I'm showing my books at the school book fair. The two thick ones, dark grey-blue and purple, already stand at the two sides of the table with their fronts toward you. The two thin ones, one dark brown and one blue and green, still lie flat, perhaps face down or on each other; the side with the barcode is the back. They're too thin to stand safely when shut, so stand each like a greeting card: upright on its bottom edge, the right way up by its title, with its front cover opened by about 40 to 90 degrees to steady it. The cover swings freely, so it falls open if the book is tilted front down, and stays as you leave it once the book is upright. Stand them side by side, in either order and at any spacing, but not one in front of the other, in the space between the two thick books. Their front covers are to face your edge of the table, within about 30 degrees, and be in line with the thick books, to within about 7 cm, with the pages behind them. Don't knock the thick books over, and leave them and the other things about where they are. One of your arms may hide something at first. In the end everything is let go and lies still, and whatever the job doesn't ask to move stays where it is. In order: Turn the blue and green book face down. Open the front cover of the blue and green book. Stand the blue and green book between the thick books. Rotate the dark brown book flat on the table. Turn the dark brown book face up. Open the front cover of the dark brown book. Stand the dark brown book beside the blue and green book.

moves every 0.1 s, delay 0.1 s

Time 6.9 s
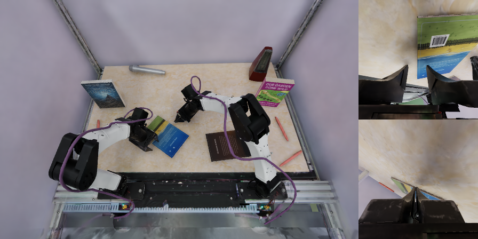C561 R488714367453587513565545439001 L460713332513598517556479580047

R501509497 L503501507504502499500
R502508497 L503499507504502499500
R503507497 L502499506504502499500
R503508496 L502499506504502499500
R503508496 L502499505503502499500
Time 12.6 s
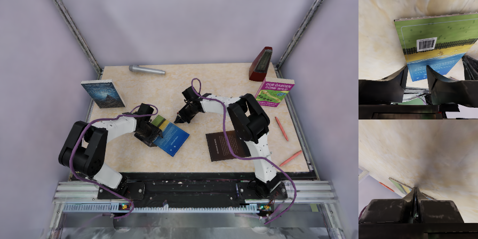C561 R487716367450586514564547439000 L465715338515598516558478578046

R502504499 L505495512504499500500
R502504499 L505495511504499500500
R502504499 L504495510504499500500
R502504499 L502495507
R502504499 L501496505
R502504499 L501496505
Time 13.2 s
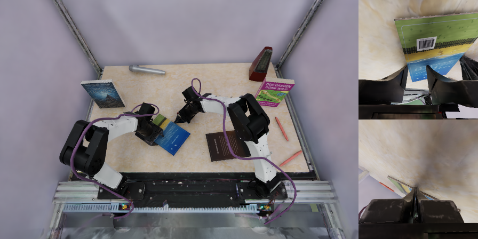C561 R487716367450586514564547439000 L466714340514597518558477578046

R502504498 L502496505
R502504498 L502496504
R502504498 L502496503
R502504497 L502497502
R502504496 L503497502
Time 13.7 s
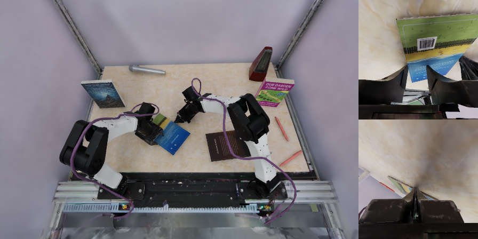C561 R487716368450585515564548440000 L466714341513597519558477578046

R502504496 L502497502
R502504497 L502497502
R502504497 L502497501
R502504496 L502498501
R502504496 L501498501
R502504496 L501498501
R502504496 L501498501
R502504496 L501498501
R502504496 L501498501
R502504496 L501499501
R502504495499500497500
R502504495498500497500
R502504495498500497500
R502504495 L503500503
R502504495 L504500505
R502504495 L506500507
R502504495 L507500509
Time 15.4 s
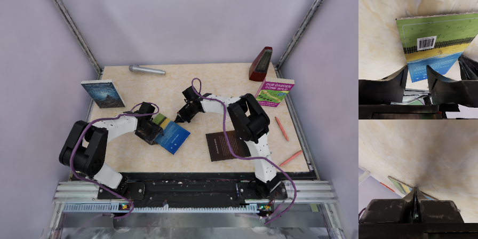C561 R487716368450585515564548440000 L466713341513597519558476578047

R502504495499499497500 L507500509
R501504494498499497500 L507501508
R501504493498499497500 L506500507
R501504492498499497500 L506500507
R501504492498498497500 L506496507
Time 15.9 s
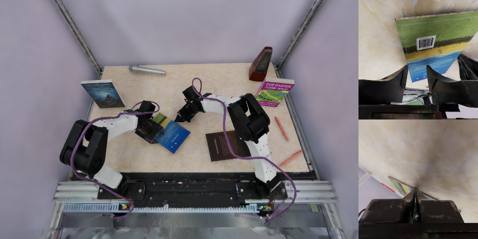C561 R488716369450585516563548439000 L467712342513597519558477578047

R501504492498498497500 L507493508
R501504492498498497500 L507487508
R501504492498498497500 L508483509
R501504491498498498500 L508478510
R501504491497498498500 L509473511
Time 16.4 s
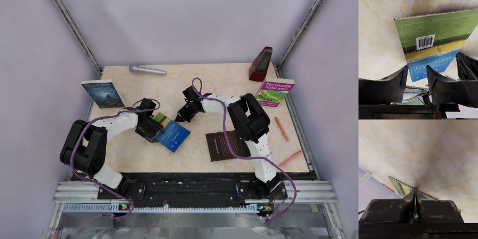C561 R488716369450585517563549439000 L467709342513598517558479579047

R500504490497498498500 L510469513503500499500
R500504489497498497500 L511469513503500499500
R500504489497498498500 L509477511
R500504488496497498500 L509482511
R499504487496497498500 L508486510
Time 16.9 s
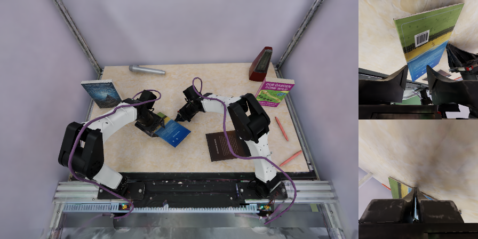C561 R488716370450585518562549439000 L469698345513597518558478578047

R499504487496497498500 L508487510
R499504487496497498500 L507492508
R499504487496497497500 L506496507
R499504487496497498500 L505499506500499500500
R499504487496497498500 L505500506
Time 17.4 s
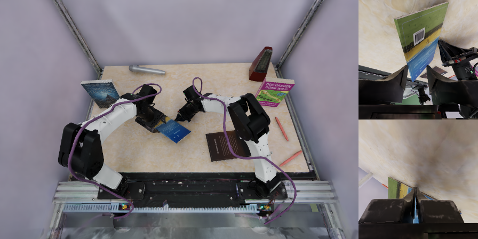C561 R488716370450585518562549439000 L471692348515597521558475577047

R499504487496497498500 L505501505
R499504487496497498500 L505501505499499501500
R499504487496497498500 L503504503
R499504487496497498500 L501509500
R499504487496497498500 L499513498497500503500
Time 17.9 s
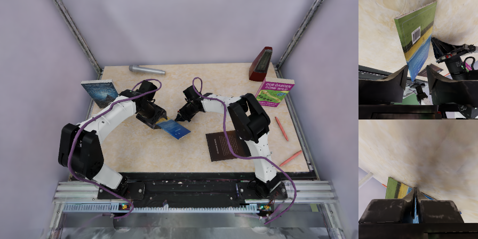C561 R488716370450585518562549439000 L473688351517596524557471577047

R499504487496497498500 L499514497496500503500
R499504487496497498500 L499514497496500503500
R499504487496497498500 L499514497496500503500
R499504487496497498500 L499514497497500503500
R499504487496497498500 L499514497497500503500
R499504487496497498500 L499514497497500503500
R499504486496497498500 L499514497497500503500
R499504486496497498500 L499513497497500502500
R499504487496497498500 L500513497497500502500
R499504487496497498500 L500513497497500502500
R499504487496497498500 L501509500497500502500
R499504487496497498500 L503506503497500502500
R499504487496497498500 L505503505
R499504486496497498500 L507499508499500501500
R499504487496497498500 L508497510
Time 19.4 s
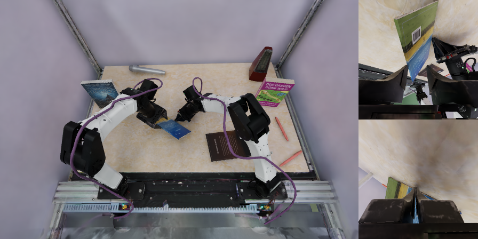C561 R488716370450585518562549439000 L473688351516597521558474578047

R499504487496497498500 L509496511502499500500
R499504486496497497500 L509497511502499499500
R499504486496497498500 L508499510
R499504487496497498500 L505503507
R499504487496497498500 L505504507500500500500
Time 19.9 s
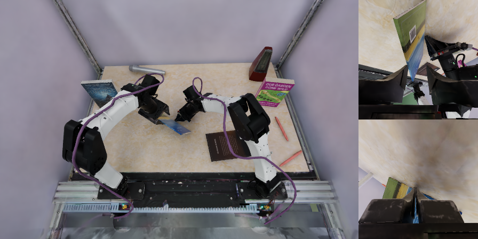C561 R488716370450585518562549439000 L477684355518595524556469577047

R499504486496497498500 L503506505500500501500
R499504486496497498500 L503507504500500501500
R499504486496497498500 L504506506500500500500
R499504487496497498500 L504506506501500500500
R499504486496497498500 L504506506
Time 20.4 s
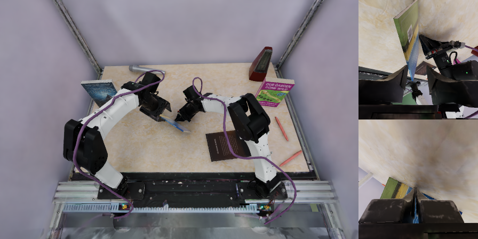C561 R488716370450585518562549439000 L479681358521594528555465576047

R499504486496497498500 L501509503
R499504486496497498500 L500511500498501502500
R499504486496497497500 L497513497497501503500
R499504486496497498500 L495515494496501504500
R499504486496497498500 L494515493495501504500
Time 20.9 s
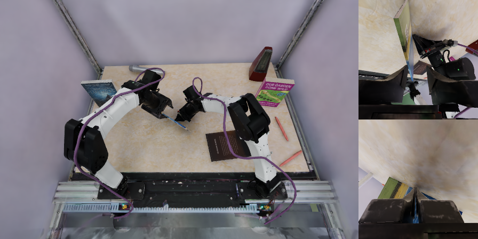C561 R488716370450585518562549439000 L481679361524592532554460574047

R499504486496497498500 L494516493495500505500
R499504486496497498500 L494516492495500505500
R499504486496497498500 L493516492495500505500
R504500492495497498500 L495515493496501504500
R509496497494497499500 L496514495496501504500
R510489498491497501500 L497513497497501503500
R509481499489497504500 L498512498497501503500
R509474499486497507500 L498512499498501503493
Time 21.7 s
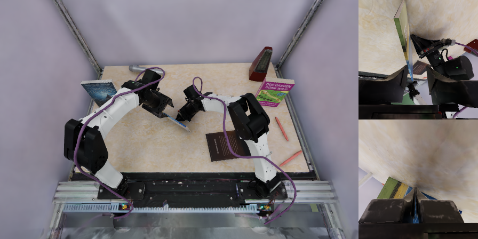C561 R489716370450586513563546437000 L482678362525591534553458573047

R507467502484498510500 L498513499497501503493
R503460505484498514500 L499513499497500503491
R498453507485497517500 L499513499497500503495
R494450506486497519500 L499513499498500503491
R492449506487496519500 L499514499498501503494
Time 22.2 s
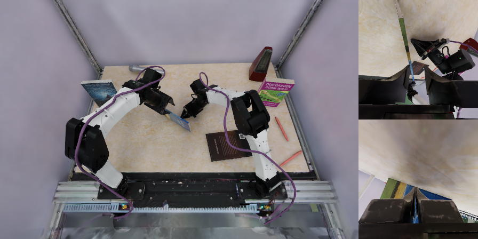C561 R495713372445583497558536427000 L484678365528589537552453572034

R491454504487496519500 L499514499498501503491
R491458502488496518500 L499514499498501502494
R491462500491497516500 L500515499498501502491
R491463499494497514500 L500515500499501502495
R490466499497497512500 L501516500499501502495
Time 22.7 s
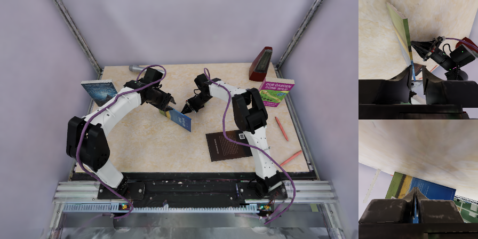C561 R495709374436576486554532422000 L486677369530586542550449569021

R490468500499497510500 L501518500499501502500
R491470500500498509500 L502519500498501502500
R491471501501498509500 L502520500498500502500
R491471501501498509500 L501521499497500502500
R491471501501498509500 L501519499498500501500
